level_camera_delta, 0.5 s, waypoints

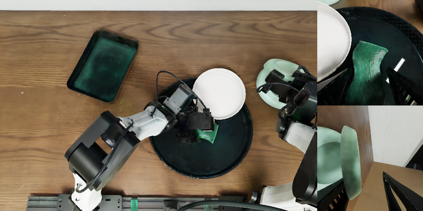R 440 776 375, 34 37 86, 15 -93 34, 61. L 127 876 220, 65 76 -8, -7 -4 -100, 74. Camera 905, -1 94 33, 100 1 0

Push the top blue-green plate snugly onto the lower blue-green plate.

R490553471464501513501 L495442543488474504501
